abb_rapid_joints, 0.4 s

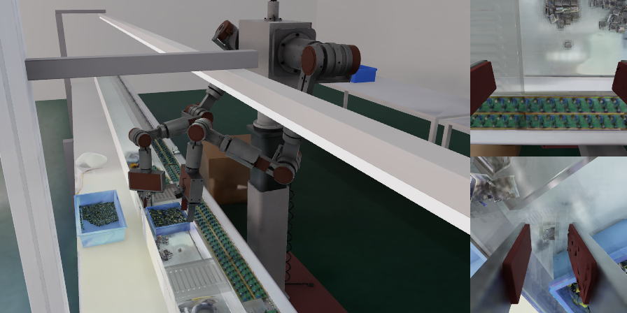R joints 129 -96 -102 -44 3 83 134, 487 -187 40, 1 1 -100, -85 52 0, 26. L joints -92 -105 128 -104 16 107 -31, 415 198 174, 15 -1 -99, -3 -100 1, 84. Torso joints 224. Base. Camera 761 1535 886, -35 -87 -34, -93 37 0
T_ROB_R: MoveAbsJ [129.0,-96.1,-102.1,-44.3,3.2,83.2,134.4], vmax, fine, tool0;
T_ROB_R: g_MoveTo 25.8;
T_ROB_L: MoveAbsJ [-92.0,-105.2,128.5,-103.9,16.3,107.1,-31.4], vmax, fine, tool0;
T_ROB_L: g_MoveTo 84.0;
Set_torso [224.0];
Set_base [0.0,0.0,0.0];

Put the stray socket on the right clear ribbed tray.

T_ROB_R: MoveAbsJ [130.1,-96.6,-102.1,-38.6,3.2,78.7,134.5], vmax, fine, tool0;
T_ROB_R: g_MoveTo 25.9;
